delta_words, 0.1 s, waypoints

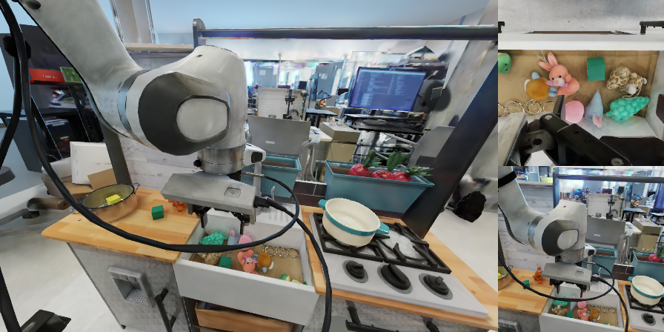R -48 297 272, 0 100 -1, -99 0 15, 85. Camera 528, 2 43 90, 100 -5 0

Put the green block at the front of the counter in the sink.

R right 2 up 2 away 3 tipaway 0 close 1
